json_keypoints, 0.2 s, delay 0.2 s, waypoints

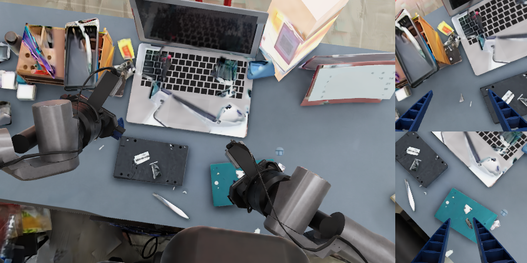R 278 -75 143, 26 27 -93, 73 -69 0, 37. L 388 273 152, 46 -2 -89, -36 -92 -17, 91. Camera 143 12 1163, 22 3 -98, 14 -99 0
{"right": {"points": [246.3, -107.6, 253.7, 257.1, -55.2, 142.6, 298.6, -94.3, 142.8]}, "left": {"points": [332.6, 275.2, 258.5, 368.1, 222.2, 142.6, 408.5, 324.3, 161.8]}}

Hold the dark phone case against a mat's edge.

{"right": {"points": [191.4, -23.6, 198.0, 196.8, 29.2, 86.7, 241.1, -5.2, 86.7]}, "left": {"points": [384.7, 332.3, 250.8, 459.3, 283.1, 150.5, 444.0, 403.0, 153.1]}}
